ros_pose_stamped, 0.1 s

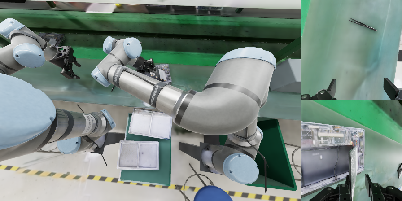R 488 57 137, 17 -62 -76, 19 -74 64, 32. L 398 523 165, 5 -17 -98, -97 -25 0, 88. Camera 82 -3 742, 31 7 -95, 14 -99 -3
right_pose: {position: {x: 0.4881, y: 0.0572, z: 0.1369}, orientation: {x: 0.931, y: 0.121, z: 0.045, w: 0.340}}
right_gripper: {position: 0.0325}
left_pose: {position: {x: 0.3977, y: 0.5232, z: 0.1649}, orientation: {x: 0.786, y: -0.612, z: 0.071, w: 0.053}}
left_gripper: {position: 0.0876}

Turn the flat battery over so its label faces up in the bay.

right_pose: {position: {x: 0.4824, y: 0.0790, z: 0.1112}, orientation: {x: 0.932, y: 0.121, z: 0.045, w: 0.339}}
right_gripper: {position: 0.0320}
left_pose: {position: {x: 0.3976, y: 0.5232, z: 0.1649}, orientation: {x: 0.786, y: -0.612, z: 0.071, w: 0.054}}
